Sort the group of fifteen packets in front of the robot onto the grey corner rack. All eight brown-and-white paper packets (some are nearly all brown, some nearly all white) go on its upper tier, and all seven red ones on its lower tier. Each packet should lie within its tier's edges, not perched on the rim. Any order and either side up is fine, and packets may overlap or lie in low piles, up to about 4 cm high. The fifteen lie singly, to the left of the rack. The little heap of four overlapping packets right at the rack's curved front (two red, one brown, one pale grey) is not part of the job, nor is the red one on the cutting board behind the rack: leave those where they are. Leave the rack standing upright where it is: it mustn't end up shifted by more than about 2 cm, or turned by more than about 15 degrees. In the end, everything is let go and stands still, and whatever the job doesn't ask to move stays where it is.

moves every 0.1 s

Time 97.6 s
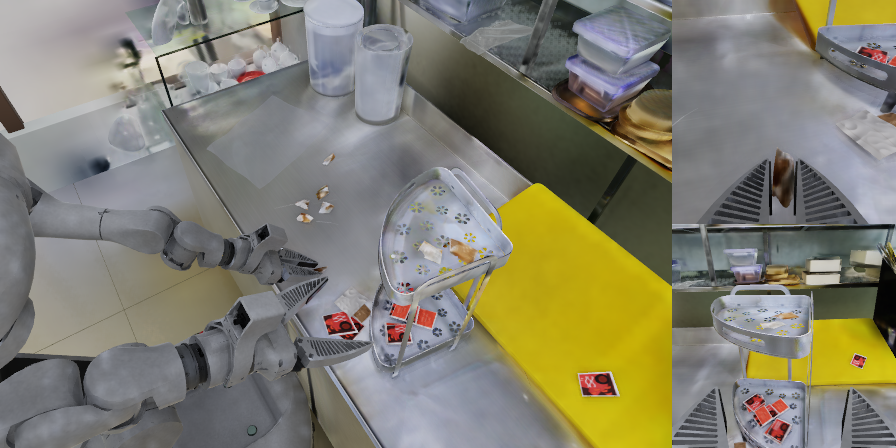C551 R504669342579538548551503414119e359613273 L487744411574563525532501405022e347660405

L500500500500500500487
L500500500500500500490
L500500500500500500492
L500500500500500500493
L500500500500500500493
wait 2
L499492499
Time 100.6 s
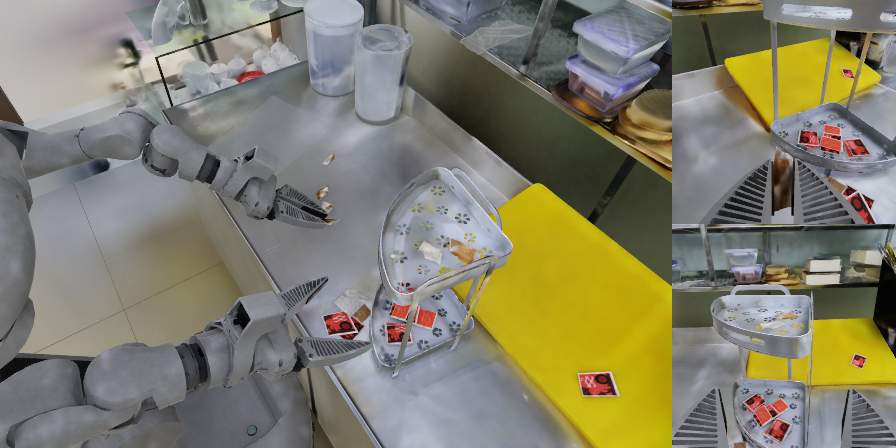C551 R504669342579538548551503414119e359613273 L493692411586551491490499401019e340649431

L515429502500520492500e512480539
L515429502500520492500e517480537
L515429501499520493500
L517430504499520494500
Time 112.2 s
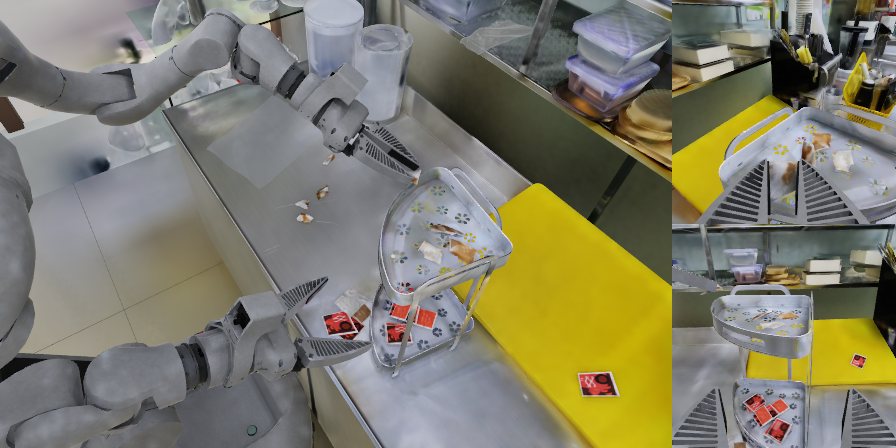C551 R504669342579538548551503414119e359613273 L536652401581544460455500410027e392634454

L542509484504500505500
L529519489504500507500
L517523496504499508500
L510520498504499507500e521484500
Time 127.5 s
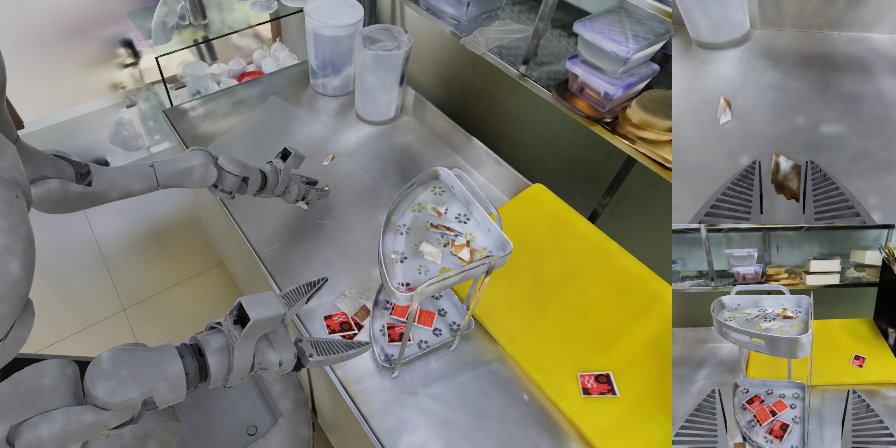C551 R504669342579538548551503414119e359613273 L489742478558563551565501424043e362660417

L505505502
L504503499
L503501497
L503501497
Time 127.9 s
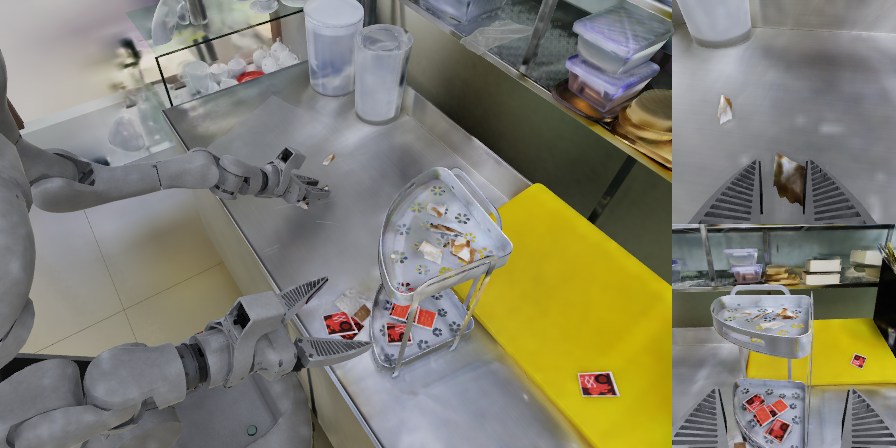C551 R504669342579538548551503414119e359613273 L490743479558563551565501424043e363660418

L503501496
L503501496
L503501496500501499493
L503501497500501499493
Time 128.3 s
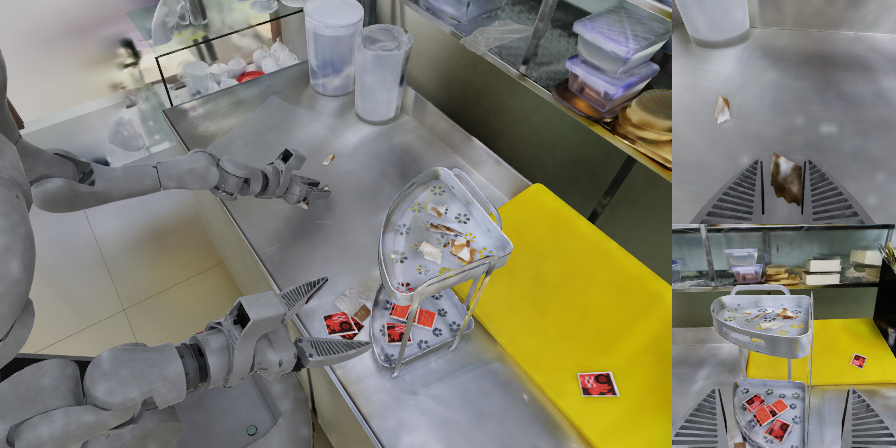C551 R504669342579538548551503414119e359613273 L490744479559563551565500424038e363660418

L502501498500500500491
L501501499500500500495
L500501499500500500484
L499501500500500500486
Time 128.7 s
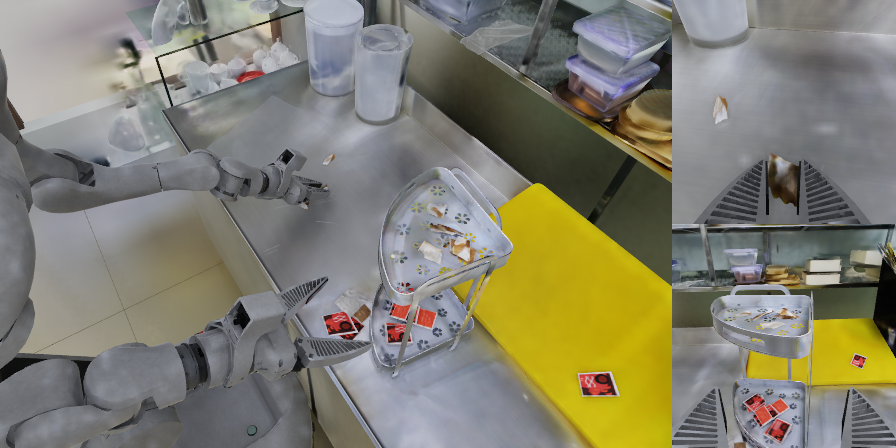C551 R504669342579538548551503414119e359613273 L491744478559563551565500424029e363660418

L500501500500500500488
L500501500500500500490
L500501499500500500490
L500501499500500500490
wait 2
L498492498
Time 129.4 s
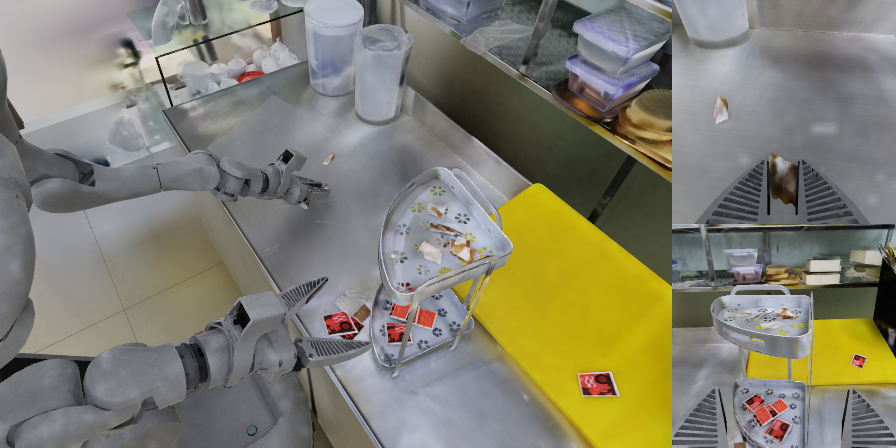C551 R504669342579538548551503414119e359613273 L491743478559562551565500424027e363660418

L497483497
L495475498
L493472499
L495483500
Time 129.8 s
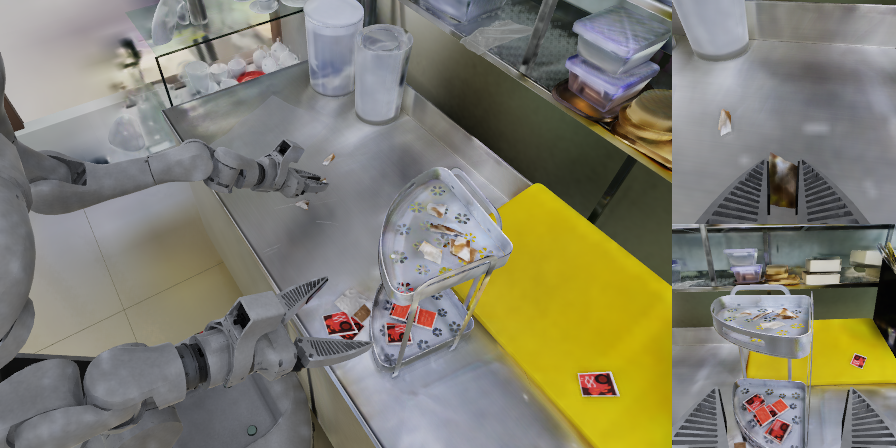C551 R504669342579538548551503414119e359613273 L490734476560562551565500424027e360660417

L497495502
L498500503
L498499503
L498499503
L498499503
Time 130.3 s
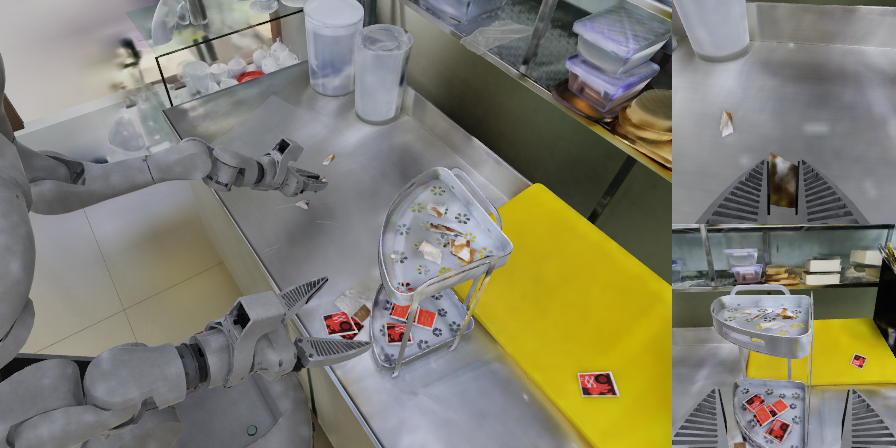C551 R504669342579538548551503414119e359613273 L489734477559563551565500424027e360660417

L499499502
hold
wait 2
L502491492500504500507
L503482483501508499500
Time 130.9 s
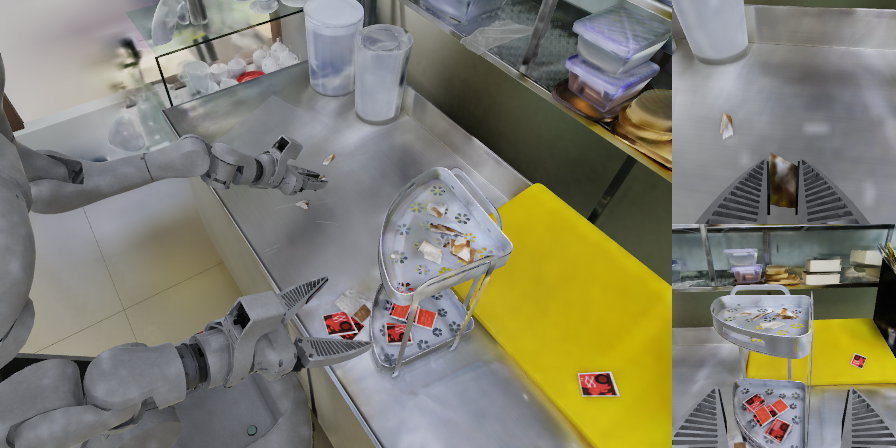C551 R504669342579538548551503414119e359613273 L489732476560562550564500423027e359660417

L507467467502514497500
L510457453502519496500
L510452448503522496500
L509451447503522496500
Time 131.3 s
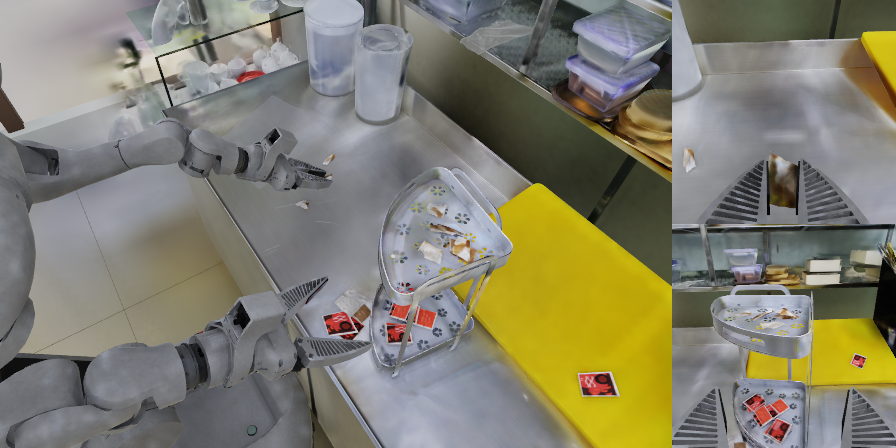C551 R504669342579538548551503414119e359613273 L493713459575556534541500409028e348656423

L509450447502522496507
L509449447502522496500
L509449450502522495500
L509449450501522495500
